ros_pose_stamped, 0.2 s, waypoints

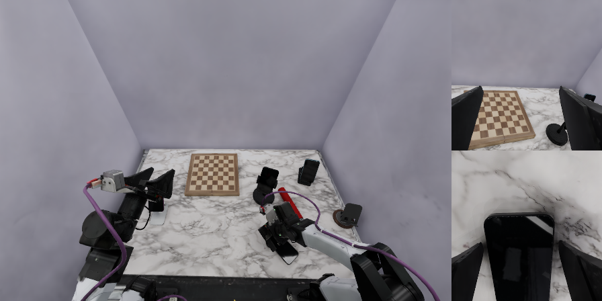R 220 -192 17, 35 27 -90, 62 -78 0, 86. L 266 226 433, 92 -24 31, -34 -88 33, 87. Camera -87 21 884, 70 0 -71, 0 -100 -1
right_pose: {position: {x: 0.2204, y: -0.1915, z: 0.0170}, orientation: {x: -0.920, y: -0.320, z: -0.215, w: 0.074}}
right_gripper: {position: 0.0865}
left_pose: {position: {x: 0.2661, y: 0.2256, z: 0.4333}, orientation: {x: 0.587, y: 0.030, z: 0.771, w: 0.245}}
left_gripper: {position: 0.0870}

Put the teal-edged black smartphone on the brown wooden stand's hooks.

right_pose: {position: {x: 0.2184, y: -0.1923, z: 0.0272}, orientation: {x: -0.922, y: -0.316, z: -0.213, w: 0.075}}
right_gripper: {position: 0.0869}
left_pose: {position: {x: 0.2661, y: 0.2256, z: 0.4335}, orientation: {x: 0.587, y: 0.030, z: 0.771, w: 0.245}}
